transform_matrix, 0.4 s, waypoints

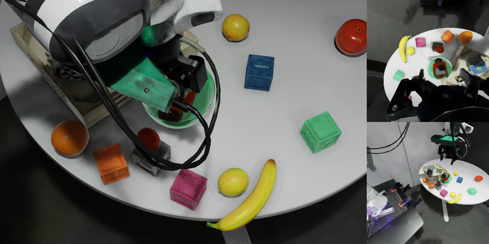R 534 -176 306, 7 1 -100, 0 100 1, 84. Camera 172 -415 1003, 40 22 -89, 48 -88 0
matrix: -0.997 0.002 0.073 0.534 0.002 1.000 0.009 -0.176 -0.073 0.009 -0.997 0.306; gripper: 0.084

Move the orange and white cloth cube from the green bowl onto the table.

matrix: -0.965 -0.211 -0.157 0.669 -0.226 0.970 0.085 -0.153 0.134 0.118 -0.984 0.213
